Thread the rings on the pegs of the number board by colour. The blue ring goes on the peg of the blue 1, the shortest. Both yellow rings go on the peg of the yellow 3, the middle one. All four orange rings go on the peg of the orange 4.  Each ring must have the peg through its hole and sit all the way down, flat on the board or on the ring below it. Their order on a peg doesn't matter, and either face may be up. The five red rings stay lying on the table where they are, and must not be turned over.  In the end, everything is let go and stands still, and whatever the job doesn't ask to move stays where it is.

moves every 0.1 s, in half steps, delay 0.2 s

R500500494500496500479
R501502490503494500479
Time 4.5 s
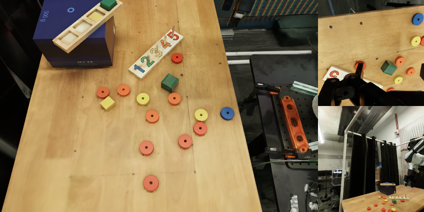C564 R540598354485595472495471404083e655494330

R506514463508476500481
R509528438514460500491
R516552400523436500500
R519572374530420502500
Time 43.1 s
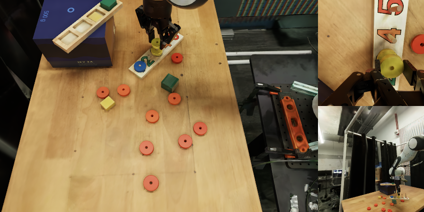C564 R498629365500600500577500437036e596506330

R504500499
R506500500
R504500499
R504500499
R504500499
R504500499
R504500499
R504500499
R504500499
R504500499
R504498499
hold
hold
R503500500
R501500501
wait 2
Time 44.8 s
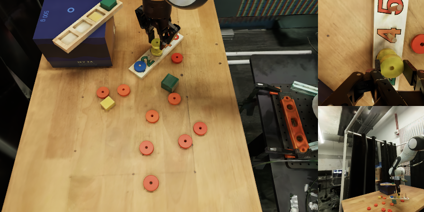C564 R498629365500600499577499437036e596506330

R501502501
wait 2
R499502501
R499502501
R499504501
R499504501
R499504501
R499506501
R499506501
R499508501
R499512501
R499516501
R497520500
R496522501
R493522501
R493518501
R492514500
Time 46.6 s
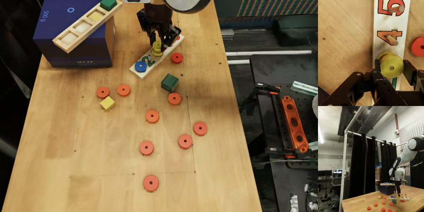C564 R499632365501600499577499436036e595506330

R492510500
R492506500
R493502499
R493502499
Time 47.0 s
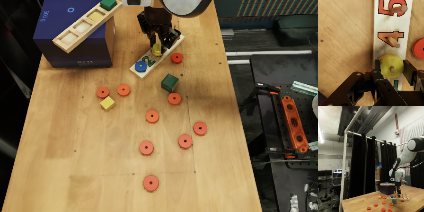C564 R499634365501600500577499436036e594507330

R493502499
R493502499
R496502499
hold
hold
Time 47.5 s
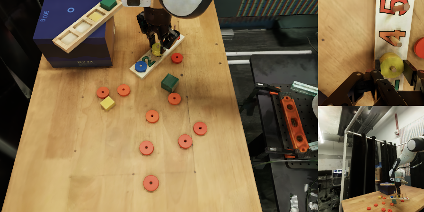C564 R498634365500600500577500436036e594507330

hold
R499500501500498500527
R499500501500498500527
R499500501500500500527
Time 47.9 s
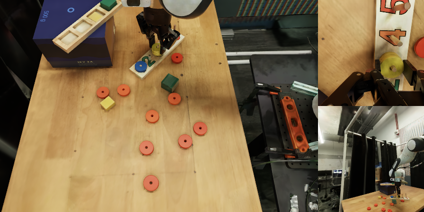C564 R498634365500600500577500437036e594507330

R499500501501500499520
R500498500501500499511
hold
hold
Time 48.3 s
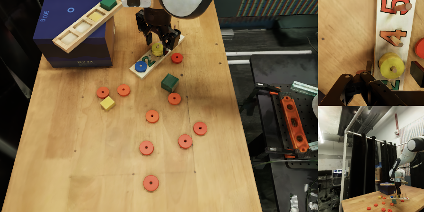C564 R498634365500600500578500437061e594507330

hold
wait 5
R504490499
R507480496
R507460484
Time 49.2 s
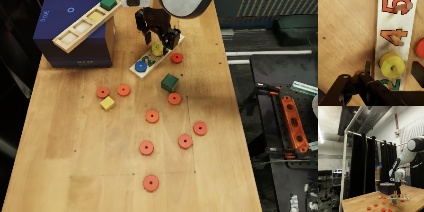C564 R498634365500600500578500437062e594507330

R509442472
R506436435
R503438404
R501456359
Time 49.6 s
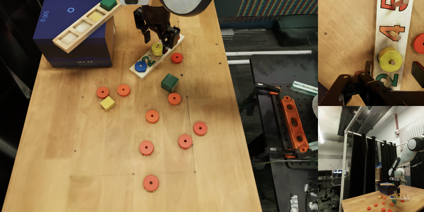C564 R497630363500600501578500438062e595506329

R502476329
R505490312
R511498309
R513508332
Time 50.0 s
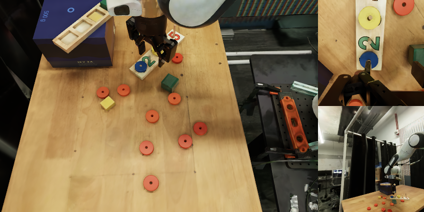C564 R494624342500600500578500438062e599504325

R513516357
R513540405
R509562441
R504578476
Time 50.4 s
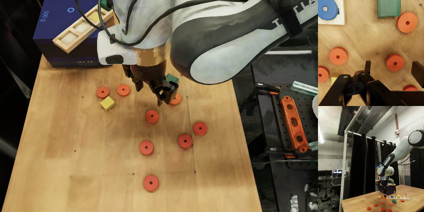C564 R494625315501600500579499438062e599504318

R503582494
R501566501
R501546501
R503528500
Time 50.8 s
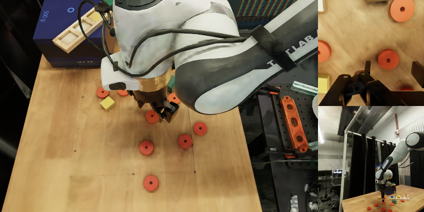C564 R494634309502600501579499438062e595506316

R501518499
R503512497
R503508497
R503508497
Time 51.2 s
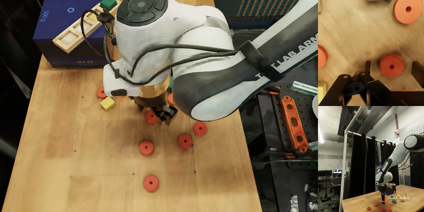C564 R494639310502600501579499438062e592508315

R503506497
R504506499
R504506499
R506506497
R506504497
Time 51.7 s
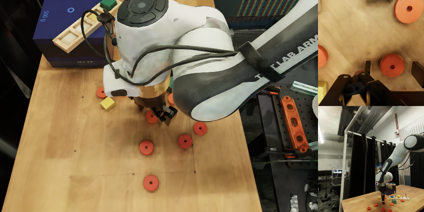C564 R494639310501600501578500438062e592508315

R503502497
hold
hold
hold
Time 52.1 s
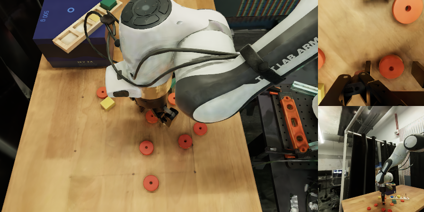C564 R495640309501600501578500437062e592508315

hold
hold
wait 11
R501500501500500500460
R501500501500500500460
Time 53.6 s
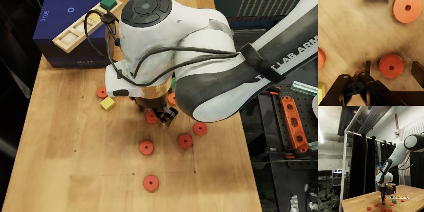C564 R495640309501600500577500437062e592508315

R501500501500500500460
R501500501500500500460
R503500500500500500460
R503500500500500500464
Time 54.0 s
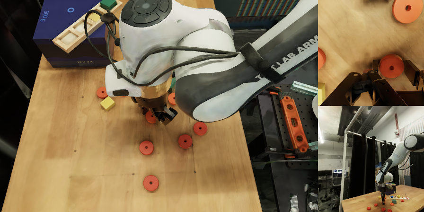C564 R494640309501600500577500437039e592508315

R503500500500500500464
R503500500500500500464
hold
hold
